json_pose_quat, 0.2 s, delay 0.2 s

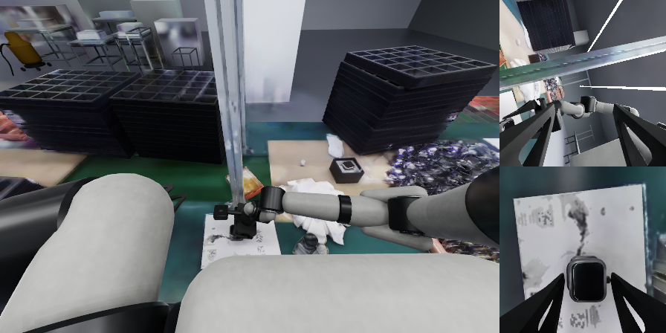R 341 106 47, -1 42 -91, 100 0 -1, 56. L 379 279 219, 40 -87 27, -24 18 95, 70. Base. Camera 65 60 651, 70 0 -72, -1 -100 -1
{"right": {"position": [0.341, 0.106, 0.047], "rotation": [0.154, -0.690, -0.692, -0.147], "gripper": 0.056}, "left": {"position": [0.379, 0.279, 0.219], "rotation": [0.764, 0.599, 0.088, 0.224], "gripper": 0.070}, "base": [0.000, 0.000, 0.000]}

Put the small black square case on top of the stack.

{"right": {"position": [0.341, 0.107, 0.049], "rotation": [0.155, -0.689, -0.692, -0.148], "gripper": 0.061}, "left": {"gripper": 0.072}}
